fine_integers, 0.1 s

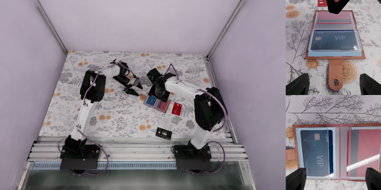R 318 -124 76, 22 -4 -98, -42 -90 -6, 68. L 376 -6 43, -38 -81 -44, -91 42 1, 58. Camera -110 4 850, 49 -4 -87, 0 -100 4
31823,-12382,7646,-30383,6881,-3489,6810,37559,-592,4297,11388,-17680,6985,5838

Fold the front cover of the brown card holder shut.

29620,-14401,7478,-28721,6068,-2287,5992,37507,-684,4492,11524,-17601,6907,5796
